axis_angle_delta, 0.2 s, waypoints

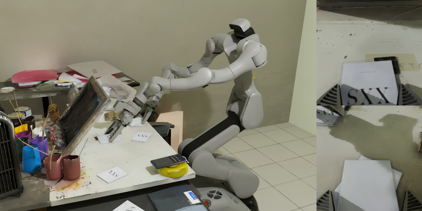R 412 -194 20, 66 13 -74, 19 -98 0, 108. L 637 -20 17, 67 0 -74, 0 -100 0, 86. Base. Camera 967 1642 812, -33 -88 -34, -94 35 0

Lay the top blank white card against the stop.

right position: -0.1 0.1 0.0; rotation: 0.17 0.84 0.51 0.3; gripper: 10.8
left position: 0.0 0.0 0.0; rotation: -0.71 0.56 0.42 0.1; gripper: 8.2
base: 0.0 0.0 0.0
